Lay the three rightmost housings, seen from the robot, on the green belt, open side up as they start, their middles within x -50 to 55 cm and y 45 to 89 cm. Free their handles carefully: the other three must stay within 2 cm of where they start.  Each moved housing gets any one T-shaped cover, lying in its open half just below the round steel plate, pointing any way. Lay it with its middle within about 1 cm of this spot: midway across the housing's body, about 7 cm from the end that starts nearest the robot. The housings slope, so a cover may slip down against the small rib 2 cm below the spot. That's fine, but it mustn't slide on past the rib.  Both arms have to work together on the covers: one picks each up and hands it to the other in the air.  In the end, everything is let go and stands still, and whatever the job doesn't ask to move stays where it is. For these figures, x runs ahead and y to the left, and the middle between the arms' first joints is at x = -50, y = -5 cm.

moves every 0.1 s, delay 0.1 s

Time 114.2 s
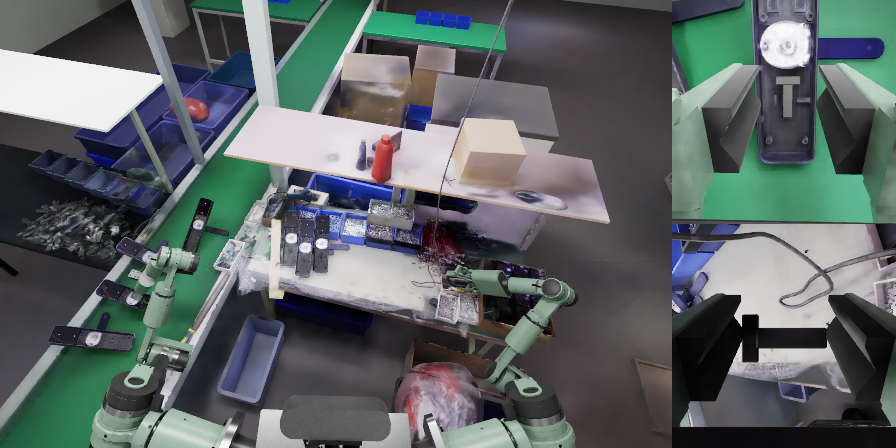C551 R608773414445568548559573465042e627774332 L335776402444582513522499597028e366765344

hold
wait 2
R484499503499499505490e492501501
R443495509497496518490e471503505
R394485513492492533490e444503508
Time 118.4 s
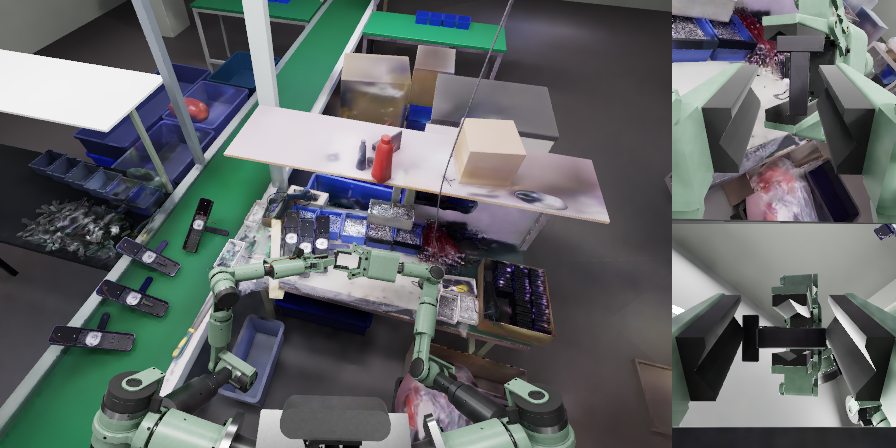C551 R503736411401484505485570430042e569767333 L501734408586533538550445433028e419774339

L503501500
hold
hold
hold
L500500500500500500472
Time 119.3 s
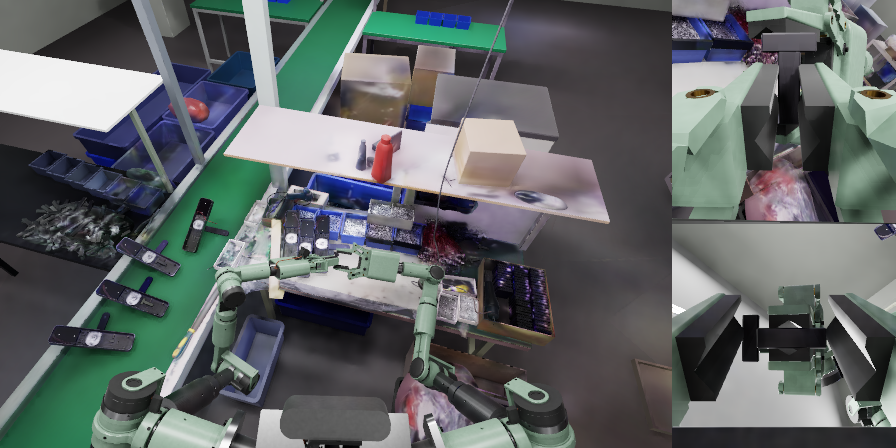C551 R503736411402484505484570430042e569767333 L504734408587533538550445433009e421774339

L500500500500500500492
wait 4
R500500500500500500518
R500500500500500500518
R500500500500500500515
R500500500500500500505
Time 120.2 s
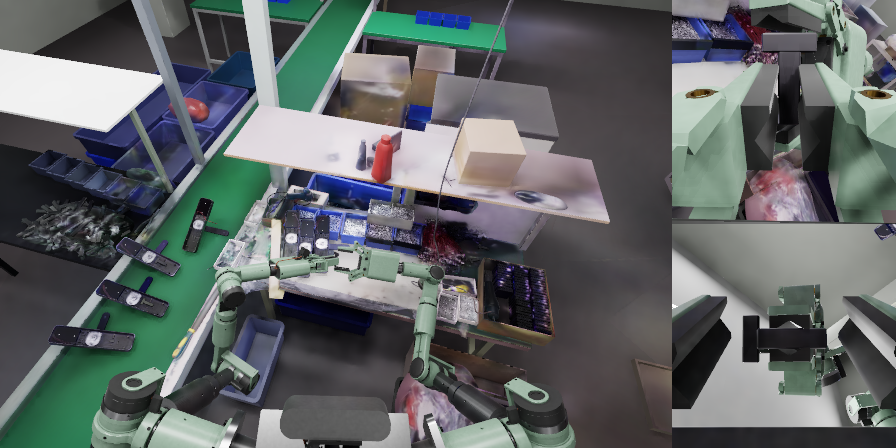C551 R503736411402484505484570430056e569767333 L504734408587533538550445433009e421774339

hold
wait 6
L495505504499498501491e498500500
L478519516496493504491e493502499
L453538529491486508491e486504499
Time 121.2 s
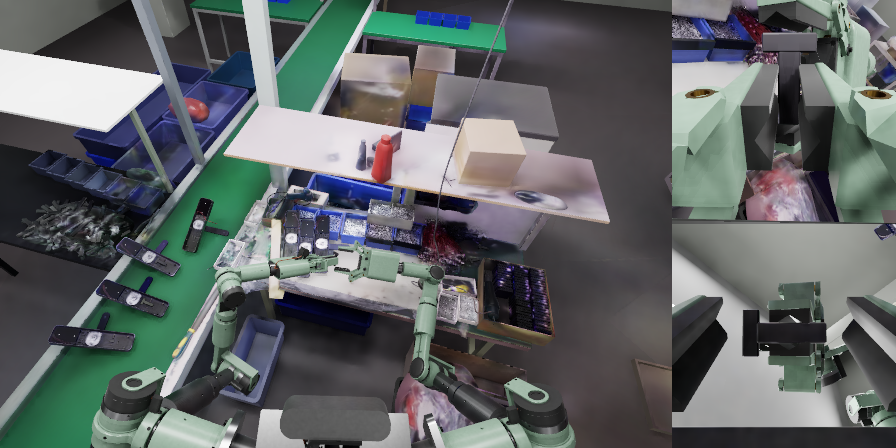C551 R503736411402484505484570430058e569767333 L502736410585534540552445435009e420774338

L426554539487479511491e477506498
L400566541484472514491e471508496
L375572535482466515491e466508493
L353573522480462515491e462508491
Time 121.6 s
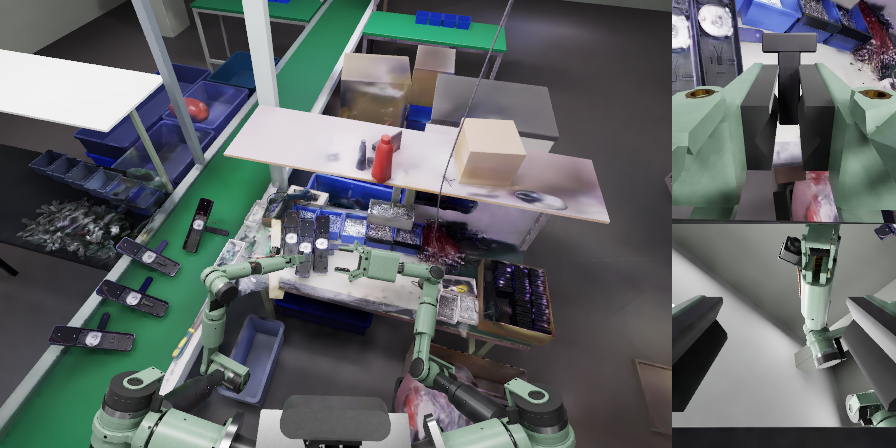C551 R503736411402484505484570430058e569767333 L467760426560557556579447470009e410776337

L337568504479457515491e458507491
L403536496488474509492e475503495
L400530483488473509491e475503493
L355536462484458512491e463503489
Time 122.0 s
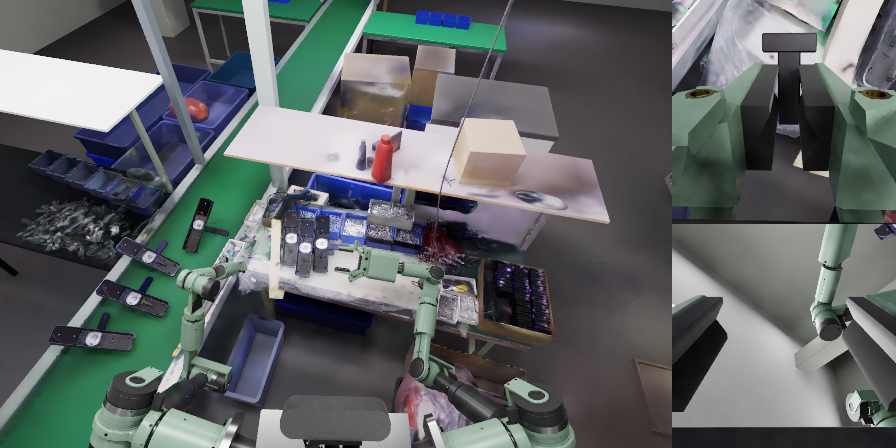C551 R503736411402484505484570430058e569767333 L413783428517579559589461525009e396779334

L399522470490471509491e473502491
L409513460491472508491e475501492
L378510433488458511491e466499489
L370502414488453513491e460498486
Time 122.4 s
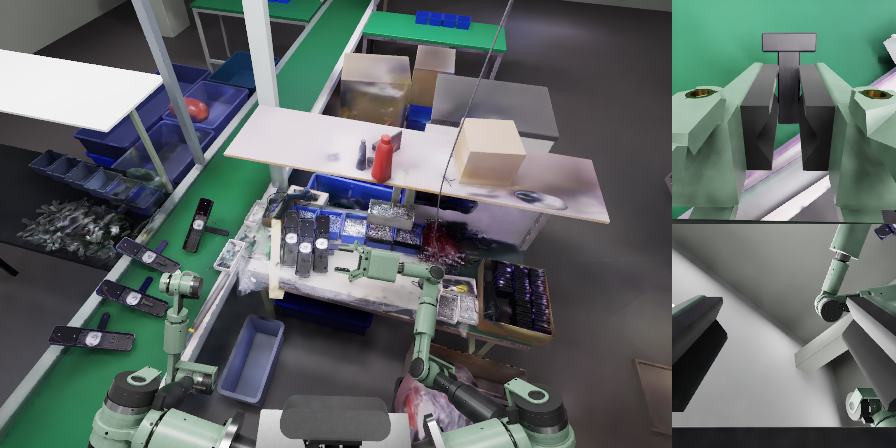C551 R503736411402484505484570430058e569767333 L364792412478587543566481572009e384780331

L397492414491457511491e465497486
L420487419494462510491e470496487
L442485432496469509491e476497489
L462487449498477507491e482497492
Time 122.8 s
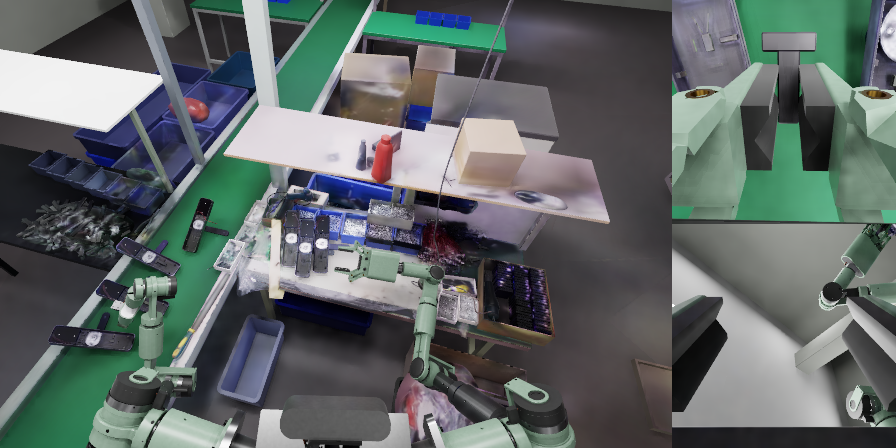C551 R503736411402484505484570430058e569767333 L322789378447585509514498599009e370779326

L480492471499487504491e489498495
L493497489499495501491e496499499
L498499498
hold
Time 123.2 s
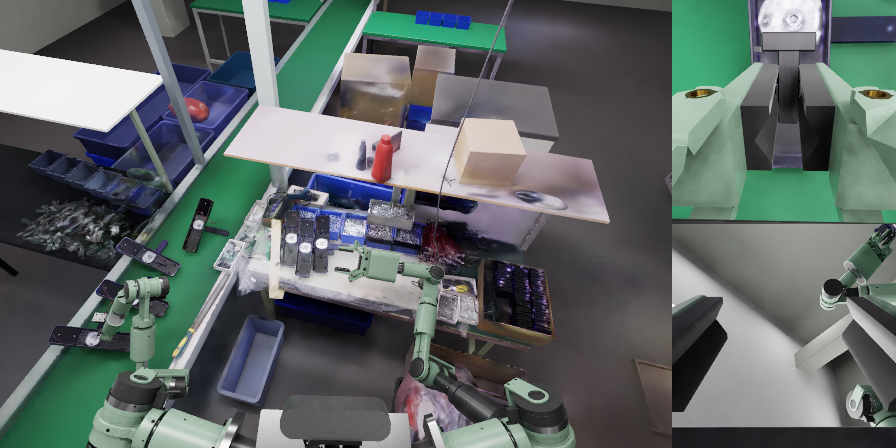C551 R503736411402484505484570430058e569767333 L314786367443582498497500600009e366778323

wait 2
L495514502e503505491
L487540502e509514474
L487548499500499500491e510515470
L495526498e505507484
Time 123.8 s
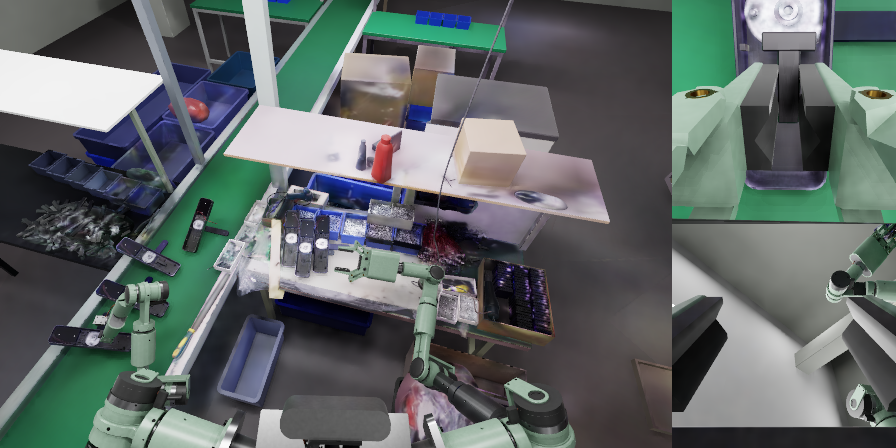C551 R503736411402484505484570430058e569767333 L311795368442582498496500600009e367781319

L499506499
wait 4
L499501500
L498501501
L498501501
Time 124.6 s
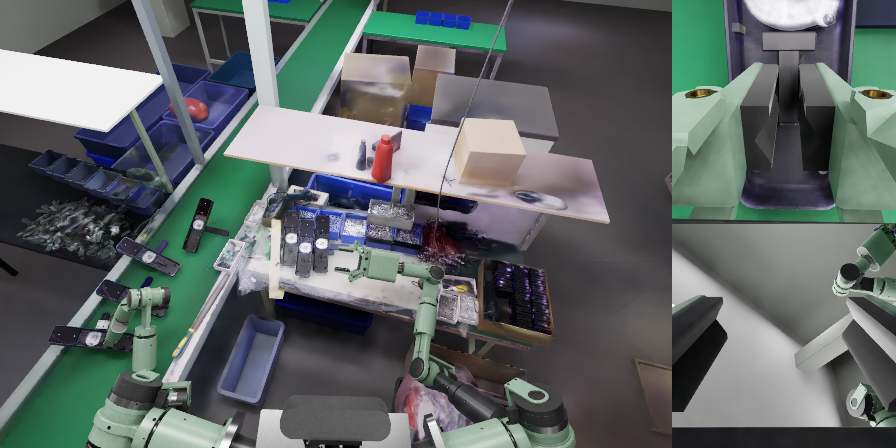C551 R503736411402484505484570430058e569767333 L310800368443582497496500600009e369783314

L498501500
L498501500
L499502500
L499502500
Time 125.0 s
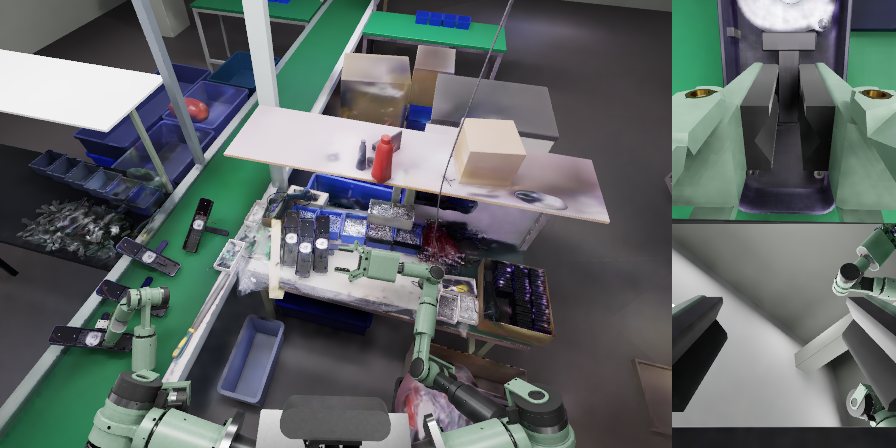C551 R503736411402484505484570430058e569767333 L309800368443582498496500600009e368782314

L499502500
L499503500
L499503500
L499502500
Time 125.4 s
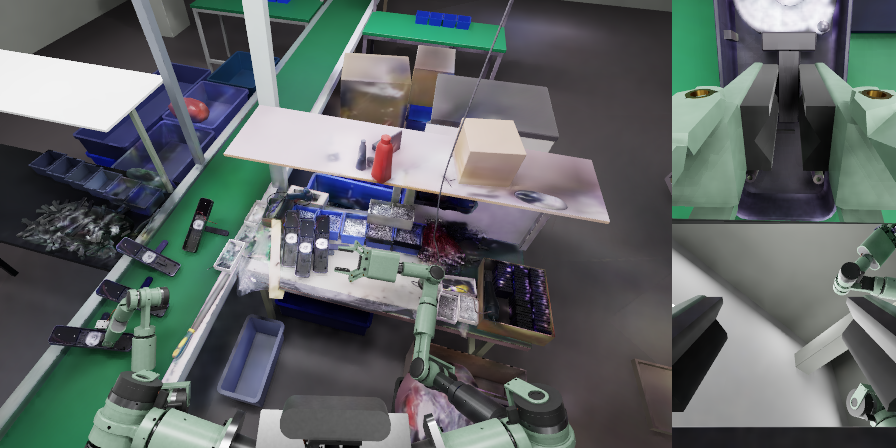C551 R503736411402484505484570430058e569767333 L309801368442582498496500600009e368783314

L499502500
L498503500
L500500500
L500500500
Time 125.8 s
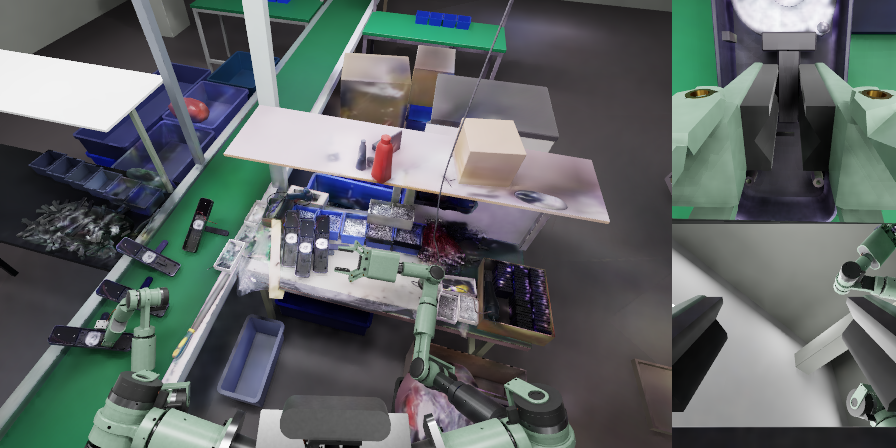C551 R503736411402484505484570430058e569767333 L308801368442581498496499600009e368783314

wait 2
L500501500500500500514
L500501500500500500513
L500500500500500500512
L500500500500500500505
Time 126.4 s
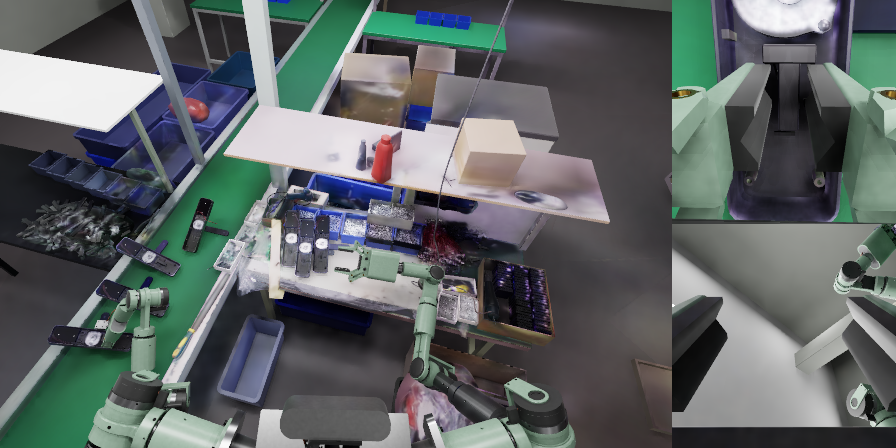C551 R503736411402484505484570430058e569767333 L308801368442582498496500600019e368783314

hold
hold
hold
L502496500
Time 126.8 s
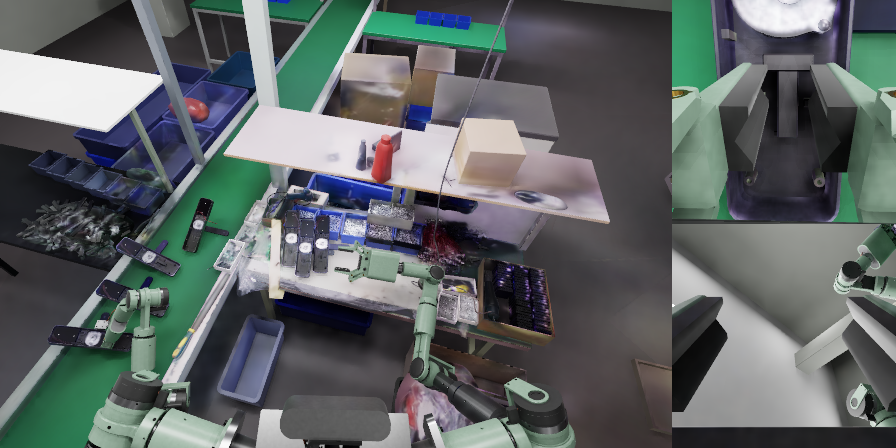C551 R503736411402484505484570430058e569767333 L308801368442582498496500600020e368783314

L504491500
L508483500
L511476501
L511464502500500500539
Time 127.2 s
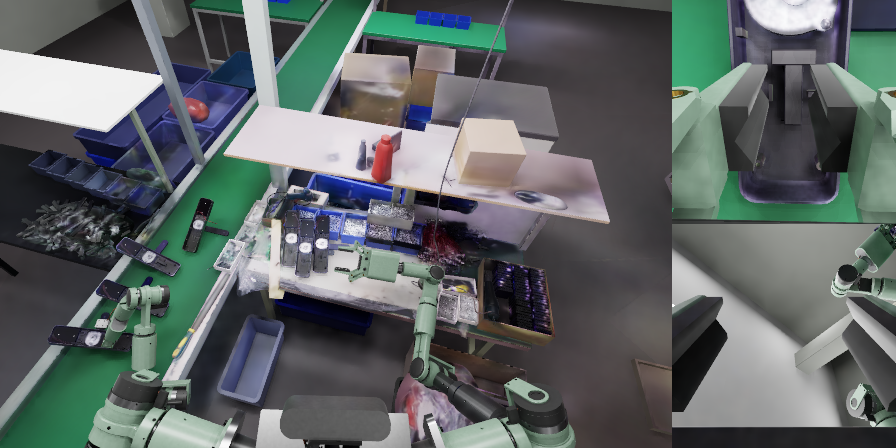C551 R503736411402484505484570430058e569767333 L310799368443582497495500600020e368782316

L511455502500500500539
L506454502501500500530
L501458501501500500511
L499476501
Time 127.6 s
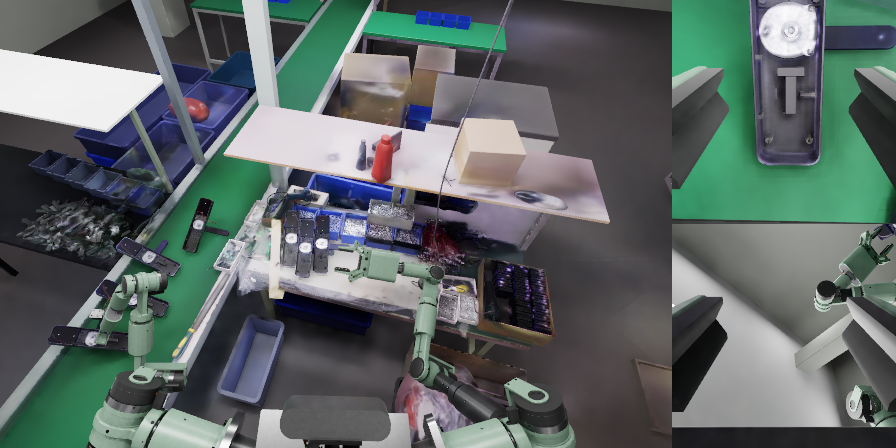C551 R503736411402484505484570430058e569767333 L314780368443582497496501600058e364775328

L499493501e502497507
Le505501502
hold
hold
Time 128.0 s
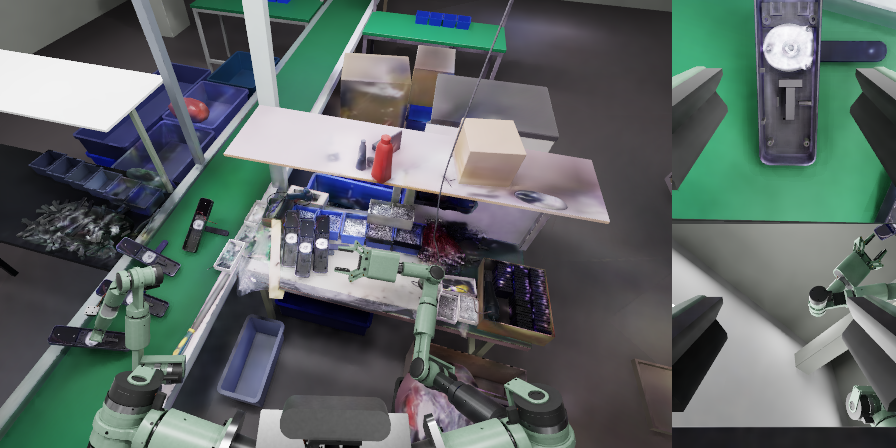C551 R503736411402484505484570430058e569767333 L314775368442582498495500600059e363772332

hold
hold
hold
hold
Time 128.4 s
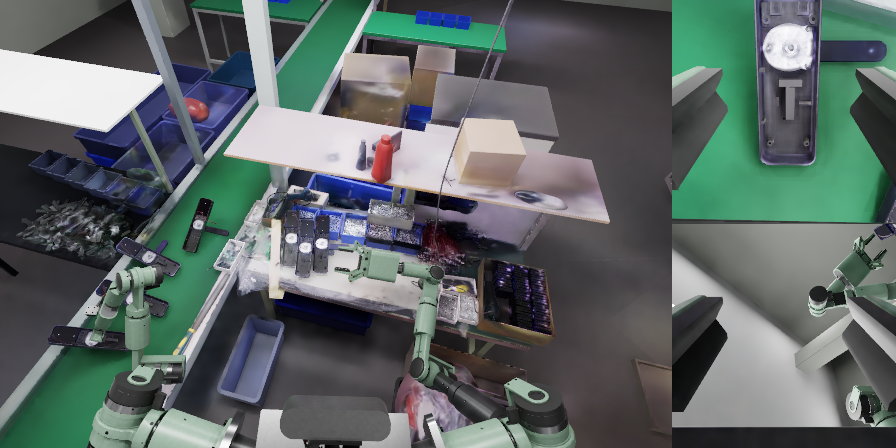C551 R503736411402484505484570430058e569767333 L314775368442582498496500600059e363772332

hold
hold
hold
hold
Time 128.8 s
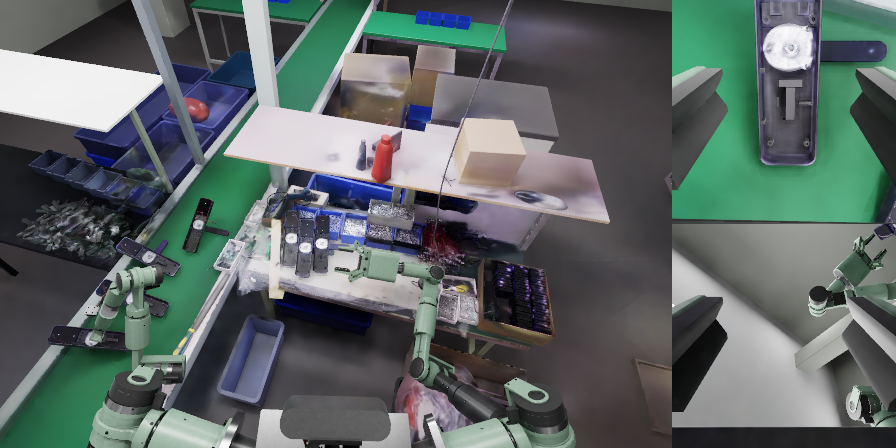C551 R503736411402484505484570430058e569767333 L314775368442582498496500600059e363772332

hold
hold
hold
hold
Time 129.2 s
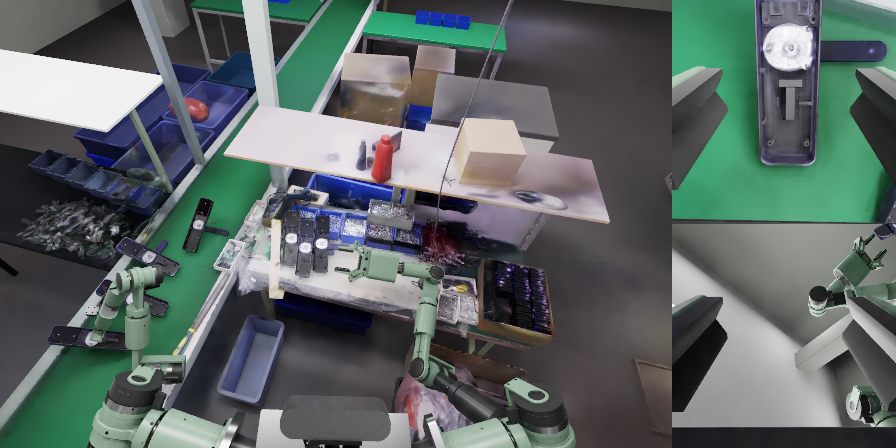C551 R503736411402484505484570430058e569767333 L314775368442582498496500600059e363772332

done
